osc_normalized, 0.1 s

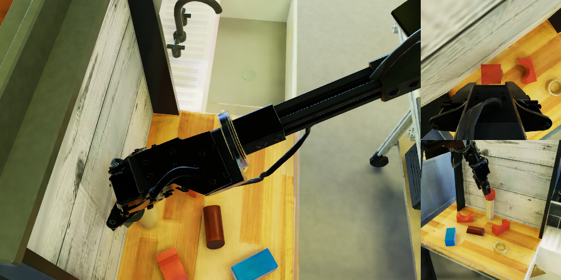R 439 151 223, 25 -17 -95, -57 -82 0, 38. Camera 332 314 683, 7 -49 -87, -99 -13 0

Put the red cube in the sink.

[0.005, -0.002, -0.019, 0.000, 0.000, 0.000, -0.47]
